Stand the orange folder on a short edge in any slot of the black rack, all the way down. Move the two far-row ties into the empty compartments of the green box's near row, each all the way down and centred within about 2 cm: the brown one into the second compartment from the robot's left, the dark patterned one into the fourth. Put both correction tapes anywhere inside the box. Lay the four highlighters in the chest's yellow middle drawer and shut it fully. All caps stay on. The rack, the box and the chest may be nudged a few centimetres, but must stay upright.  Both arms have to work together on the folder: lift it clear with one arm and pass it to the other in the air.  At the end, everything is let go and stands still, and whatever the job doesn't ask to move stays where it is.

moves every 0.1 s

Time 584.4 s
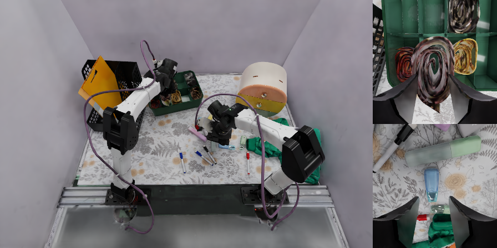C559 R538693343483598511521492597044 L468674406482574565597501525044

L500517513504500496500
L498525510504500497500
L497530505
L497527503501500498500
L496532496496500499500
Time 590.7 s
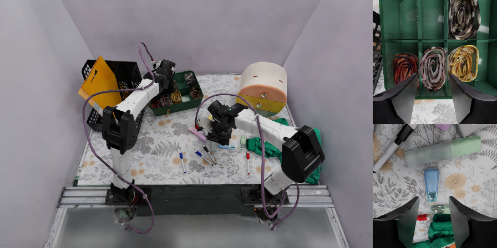C559 R538693343483598511521492597044 L467675408484573566597498526048

L500508496497501501508
L499507496497500500500
L499506497
L500504498498500500508
L501504498
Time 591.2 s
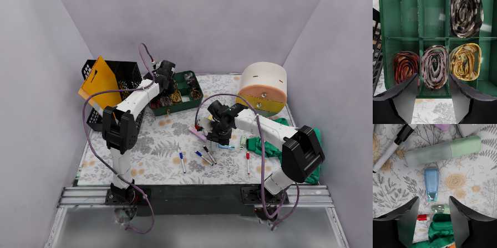C559 R538693343483598511521492597044 L466677408483574565597499526045

L501503499
L501503500499500500508
L501503500
L501502500
L501502501500500500508
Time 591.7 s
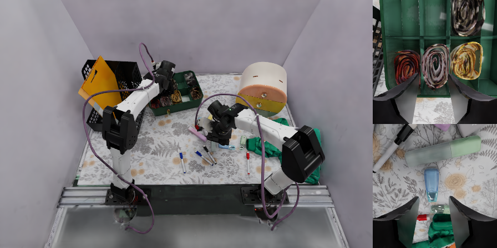C559 R538693343483598511521492597044 L466677407483574565597500526043

L501502501
L501502501
L501502501500500500508
L501502501
L501501501
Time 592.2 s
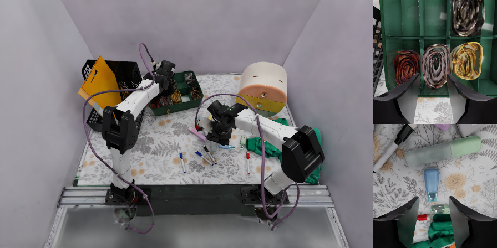C559 R538693343483598511521492597044 L466677407483574565597500526040

L501501501500500500508
hold
L509499515504501501523
L517497528509501502524
L531494546515501503519
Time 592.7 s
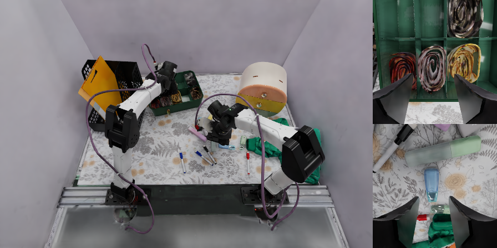C559 R538693343483598511521492597044 L469680410483574565597501525062

L540489559520500503500
L535487559520500503500
L525489554518499503500
L505493539513498503500
L493494531510497503500
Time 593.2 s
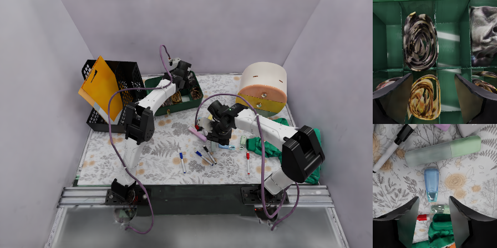C559 R538693343483598511521492597044 L483684426483564575598499522063

L485494522507497502500
L481493519506497502500
L482490516506497501500
L486488513506497501500
L490489510505498501500
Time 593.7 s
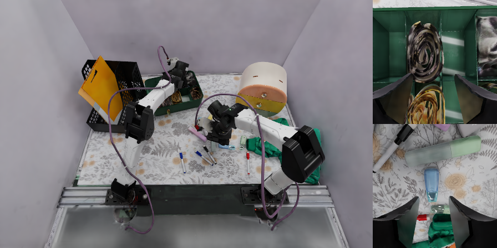C559 R538693343483598511521492597044 L480685430482562577597499524063

L492491507504498502500
L492491507503499502500
L492492506503498502500
L493492506503499502500
L494493505503499501500
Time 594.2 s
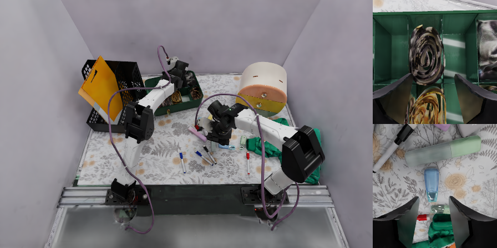C559 R538693343483598511521492597044 L479685431481560578597500524063

L496494504
L498495502
L500497500
L501498499
L502498499
L501498499
L501498499
L501498499
L501499499
L501499499
L501499499
hold
L499500502500500499491
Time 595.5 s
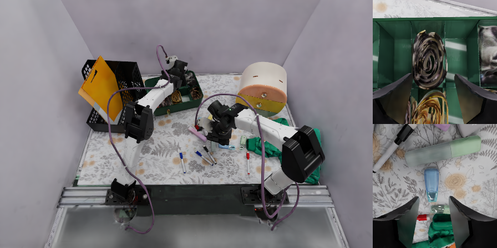C559 R538693343483598511521492597044 L478684432480558579597500525062

L496501506500500499491
L494501508500500499493
L493501510
L494503510
L496506509
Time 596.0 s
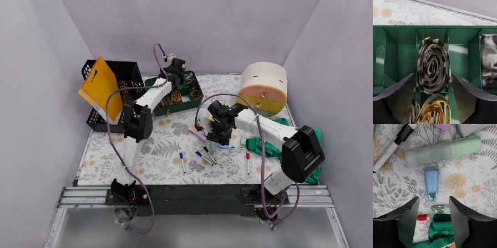C559 R538693343483598511521492597044 L475682434479557579596499526054

L498514506499501500500
L500517506
L501519505
L501524504
L500529502497501500500
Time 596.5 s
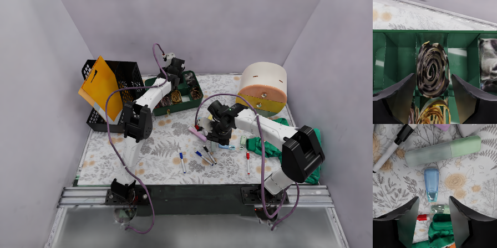C559 R538693343483598511521492597044 L475681435479555581596498526054

L499532499495501501500
L499530499495501501500
L499525500496501501500
L500523501496501500500
L499523500496501501500
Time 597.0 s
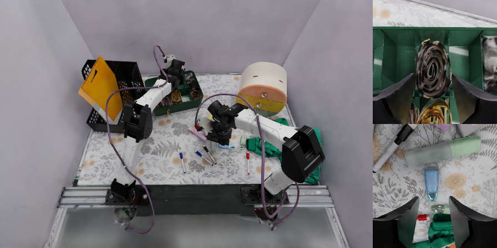C559 R538693343483598511521492597044 L475683435479556580596498526054

L499523500496501501500
L499522500496501501500
L499521500496501501500
L500516499497501500500
L500507499
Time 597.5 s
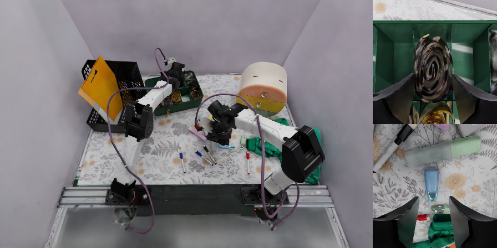C559 R538693343483598511521492597044 L475689435479558579597499526054

hold
hold
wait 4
L500500498
L500500498
L499500498
